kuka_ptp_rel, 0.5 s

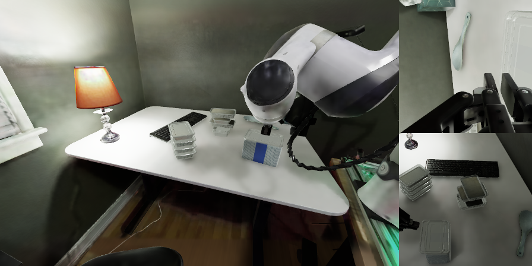R joints -25 -6 49 -152 -53 105 58, 349 -61 215, -1 -88 -47, -1 47 -88, 14. Camera 323 506 414, 43 -78 -45, -87 -48 0

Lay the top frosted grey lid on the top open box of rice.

PTP_REL {A1 12.46, A2 33.60, A3 -5.65, A4 13.42, A5 -11.95, A6 -27.82, A7 21.08}
GRIP(13.7)
